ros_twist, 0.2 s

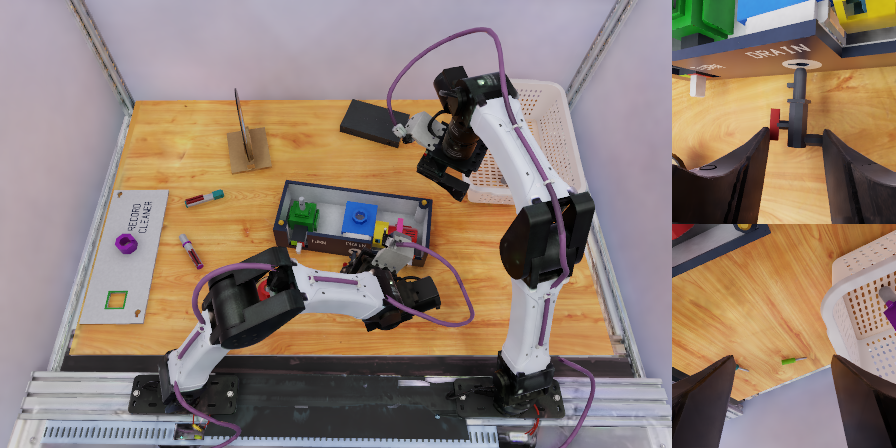R 384 -230 186, 11 0 -99, 87 -49 10, 73. L 247 -17 41, 83 20 -53, -10 -87 -49, 40. Camera -171 17 974, 50 1 -87, 1 -100 0

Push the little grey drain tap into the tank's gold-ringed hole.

right_twist: {linear: {x: 0.000, y: 0.000, z: 0.000}, angular: {x: 0.00, y: 0.00, z: 0.00}}
right_gripper: {position: 0.073}
left_twist: {linear: {x: 0.004, y: 0.001, z: 0.000}, angular: {x: 0.00, y: 0.00, z: 0.00}}
left_gripper: {position: 0.000}
